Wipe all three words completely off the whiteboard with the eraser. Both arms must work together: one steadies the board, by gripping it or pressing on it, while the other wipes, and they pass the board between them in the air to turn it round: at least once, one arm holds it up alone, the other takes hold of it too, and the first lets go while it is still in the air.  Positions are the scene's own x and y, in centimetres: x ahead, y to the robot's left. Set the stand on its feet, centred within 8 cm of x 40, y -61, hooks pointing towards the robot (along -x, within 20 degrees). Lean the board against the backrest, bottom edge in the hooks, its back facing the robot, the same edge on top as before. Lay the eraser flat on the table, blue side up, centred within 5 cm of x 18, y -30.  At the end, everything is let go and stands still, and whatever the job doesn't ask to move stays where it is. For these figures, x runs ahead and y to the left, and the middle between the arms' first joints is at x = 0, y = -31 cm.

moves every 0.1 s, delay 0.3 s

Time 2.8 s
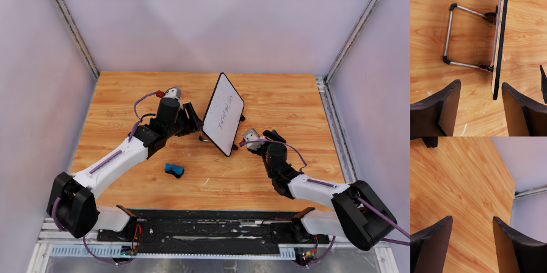C559 R565709379490525596556421526051 L497690379544552574584447487051

R500492504503499501500 L506485504502499497500
R500493503503499501500 L505485505502499497500
R500493503503500501500 L504485505503499497500
R499494502 L504485505503500498500
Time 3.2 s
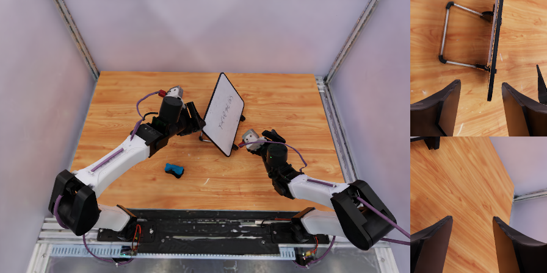C559 R565709379488524596554420527051 L498690379544552573583446488051

R499496501 L504486505503500498500
L503490503
L502496502
hold
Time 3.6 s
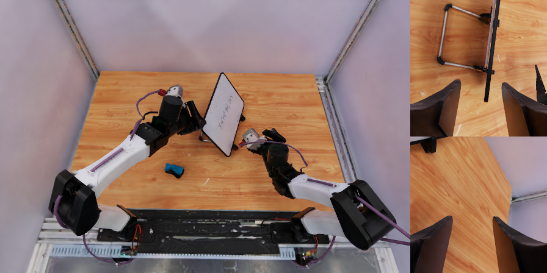C559 R565707380488522597555420525051 L499687380545550574583445488051

hold
hold
hold
hold
